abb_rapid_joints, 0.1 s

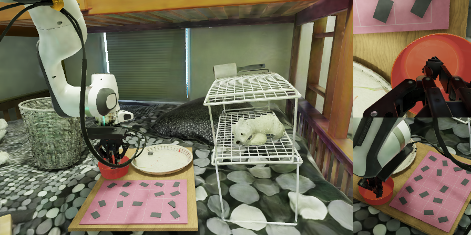R joints 16 30 18 -125 -21 154 -3, 444 322 56, 0 0 -100, -80 61 1, 18. Camera 225 -512 488, 50 82 -29, 85 -53 -4
MoveAbsJ [15.8,29.6,18.1,-125.3,-21.0,153.9,-3.1], vmax, fine, tool0;
g_MoveTo 17.5;

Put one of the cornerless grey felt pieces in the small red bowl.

MoveAbsJ [15.8,29.1,18.3,-125.3,-20.8,153.0,-3.1], vmax, fine, tool0;
g_MoveTo 35.8;
